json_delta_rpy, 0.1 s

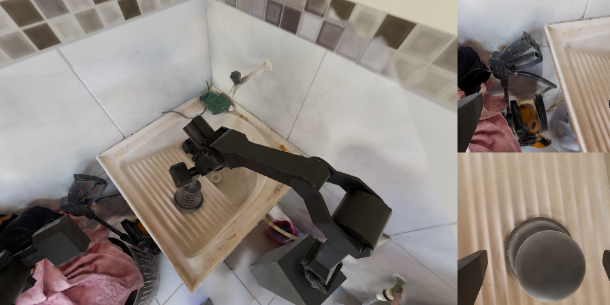R 410 -85 91, 37 35 -86, 6 -93 -36, 77. L 349 222 287, 77 -1 -64, -1 -100 0, 86. Camera 131 -32 637, 44 -29 -85, -55 -83 0

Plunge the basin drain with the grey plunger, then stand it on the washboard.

{"right": {"position": {"x": -0.5, "y": -0.7, "z": 0.4}, "grip": 0.88}}
